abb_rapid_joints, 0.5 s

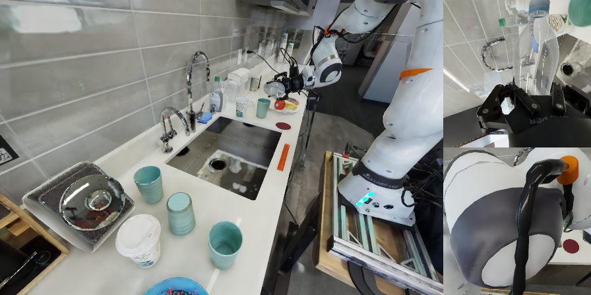R joints -34 19 -26 -127 87 96 137, 477 -313 390, 83 49 -26, -32 5 -94, 66. Camera 276 611 681, 35 -72 -60, -88 -48 5
MoveAbsJ [-33.6,19.0,-26.0,-127.2,86.9,95.5,136.8], vmax, fine, tool0;
g_MoveTo 65.6;

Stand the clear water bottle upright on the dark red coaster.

MoveAbsJ [-35.4,24.6,-25.8,-122.1,85.5,91.0,144.2], vmax, fine, tool0;
g_MoveTo 28.9;
